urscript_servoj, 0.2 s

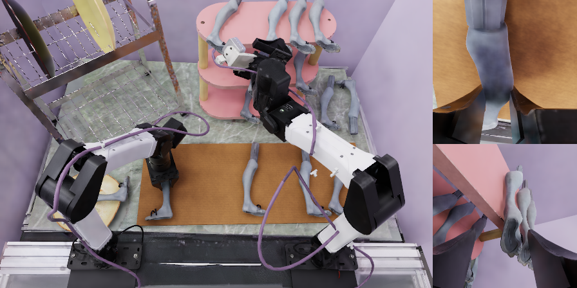R joints 34 90 74 17 34 -65, 458 -143 362, 100 -1 1, -1 -42 91, 67. L joints -33 95 56 -48 -6 -51, 215 152 31, 10 5 -99, 31 -95 -1, 29. Camera -184 19 944, 52 -2 -86, 0 -100 3
servoj([0.5865, 1.5764, 1.2888, 0.2911, 0.5941, -1.1342]) # right
rq_move(60) # right
servoj([-0.5760, 1.6596, 0.9854, -0.8424, -0.0966, -0.8826]) # left
rq_move(171) # left

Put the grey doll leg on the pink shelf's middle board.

servoj([0.6770, 1.4331, 1.1534, 0.2965, 0.7021, -1.0257]) # right
rq_move(56) # right
servoj([-0.5740, 1.5983, 1.0990, -0.9938, -0.0920, -0.8878]) # left
rq_move(255) # left
